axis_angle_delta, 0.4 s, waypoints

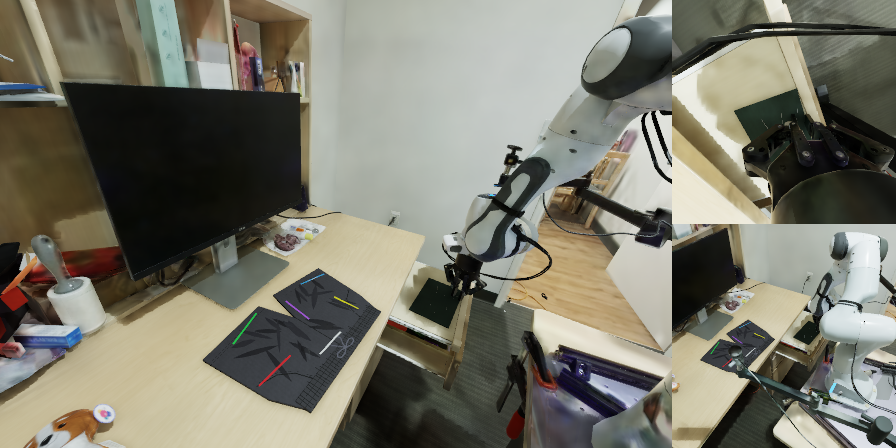R 308 -408 -51, -1 0 -100, -94 33 1, 21. Camera 277 390 526, 49 -75 -45, -82 -57 6

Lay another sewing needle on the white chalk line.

position: 0.3 -0.3 -0.8; rotation: -0.03 -0.31 -0.95 0.3; gripper: 0.0
